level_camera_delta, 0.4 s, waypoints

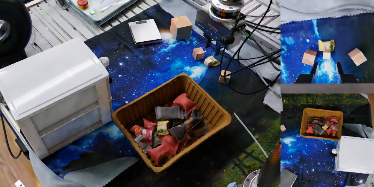R 243 650 687, 1 100 1, 56 0 -83, 35. Camera 724, 1 79 61, 100 -1 0

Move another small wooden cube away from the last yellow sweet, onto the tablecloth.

R500555500500500500501
